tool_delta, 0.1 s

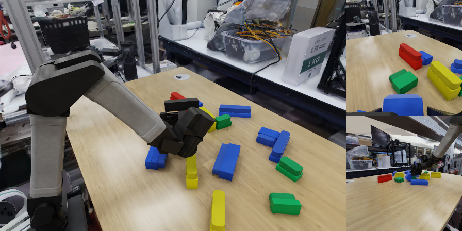R 5 452 581, -6 22 97, 100 -1 6, 74. Camera 514, -3 55 83, 100 5 0

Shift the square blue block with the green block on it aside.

R492499505501499502499
